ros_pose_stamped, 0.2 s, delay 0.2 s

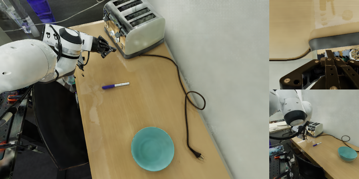R 600 356 62, 74 22 -63, -24 97 6, 0. Camera 667 -263 804, 3 45 -89, 100 -6 0
pose: {position: {x: 0.6000, y: 0.3563, z: 0.0623}, orientation: {x: -0.098, y: 0.899, z: 0.079, w: 0.420}}
gripper: {position: 0.0001}

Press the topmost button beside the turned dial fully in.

pose: {position: {x: 0.6150, y: 0.3597, z: 0.0781}, orientation: {x: -0.099, y: 0.882, z: 0.051, w: 0.459}}
gripper: {position: 0.0002}
